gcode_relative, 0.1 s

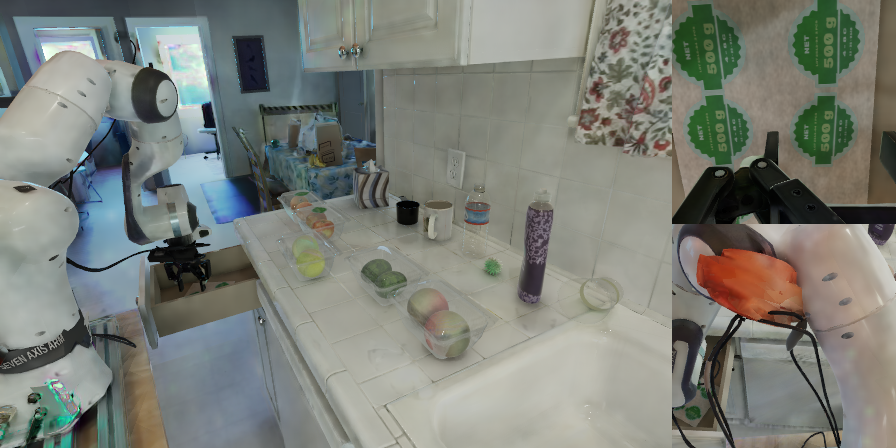R 286 458 -146, 0 0 -100, -82 57 0, 67. Camera 166 -698 489, 46 80 -38, 85 -52 -6

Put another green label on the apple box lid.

G91 G1 X0.1 Y-0.3 Z-4.8 A0.0 B0.0 C0.0 S67.9
